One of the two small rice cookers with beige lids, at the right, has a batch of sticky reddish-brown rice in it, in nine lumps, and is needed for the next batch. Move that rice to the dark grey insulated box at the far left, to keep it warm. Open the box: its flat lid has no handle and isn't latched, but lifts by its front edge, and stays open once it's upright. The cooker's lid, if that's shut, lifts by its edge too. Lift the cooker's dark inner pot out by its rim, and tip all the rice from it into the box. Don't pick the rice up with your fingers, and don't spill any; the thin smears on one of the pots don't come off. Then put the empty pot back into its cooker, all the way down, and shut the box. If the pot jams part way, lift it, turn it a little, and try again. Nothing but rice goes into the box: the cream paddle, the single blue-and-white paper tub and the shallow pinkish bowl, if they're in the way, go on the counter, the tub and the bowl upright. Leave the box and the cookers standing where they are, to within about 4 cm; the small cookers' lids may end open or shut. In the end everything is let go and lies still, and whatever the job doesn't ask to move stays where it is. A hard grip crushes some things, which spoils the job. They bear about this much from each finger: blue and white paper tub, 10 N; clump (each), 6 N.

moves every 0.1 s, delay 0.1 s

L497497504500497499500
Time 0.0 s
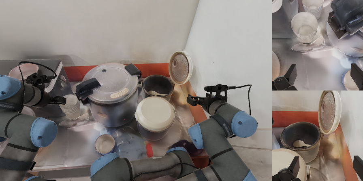C547 R581638371496552585600496507087 L400645360497588548600499508087

L490491515500490495500
L477482533499480490500
L461476550499471485500
L441475563500464482500
L420479569501460480500
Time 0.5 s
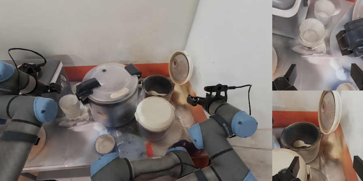C547 R581638371496552585600496507087 L390638372497589546593485535087

L400487569502458479500
L385496561503458480500
L379505548504460481500
L384511533504465484500
L404513520504473487500
